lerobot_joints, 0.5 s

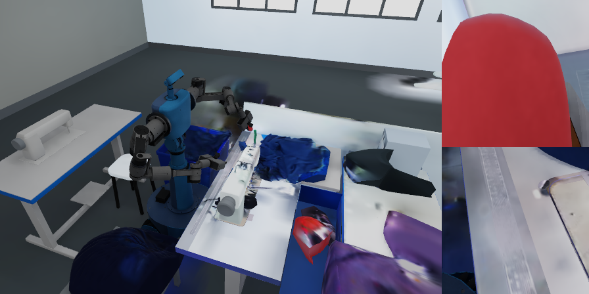R joints -20 30 -101 141 36 -74, 379 -130 161, 17 87 -46, 97 -22 -6, 66. L joints 6 51 -101 -60 108 -39, 410 429 89, 19 49 -85, -29 -80 -53, 22. Camera 870 -1473 1241, -28 78 -56, 94 34 0
{"right_j1.pos": -19.6, "right_j2.pos": 29.7, "right_j3.pos": -100.9, "right_j4.pos": 140.6, "right_j5.pos": 36.4, "right_j6.pos": -73.5, "right_grip.pos": 96, "left_j1.pos": 6.4, "left_j2.pos": 51.1, "left_j3.pos": -101.0, "left_j4.pos": -60.1, "left_j5.pos": 107.8, "left_j6.pos": -38.9, "left_grip.pos": 32}

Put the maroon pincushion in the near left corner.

{"right_j1.pos": -18.0, "right_j2.pos": 28.8, "right_j3.pos": -107.1, "right_j4.pos": 112.6, "right_j5.pos": 27.8, "right_j6.pos": -41.2, "right_grip.pos": 88, "left_j1.pos": 14.3, "left_j2.pos": 54.7, "left_j3.pos": -98.6, "left_j4.pos": -49.7, "left_j5.pos": 109.2, "left_j6.pos": -40.5, "left_grip.pos": 16}
